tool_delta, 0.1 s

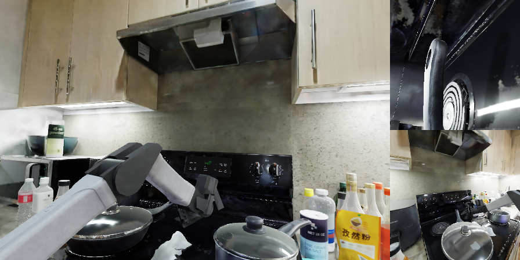R -74 243 773, -37 25 89, 38 92 -10, 58. Camera 317, 0 -8 100, 100 -3 0

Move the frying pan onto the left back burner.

R495486505531488502502
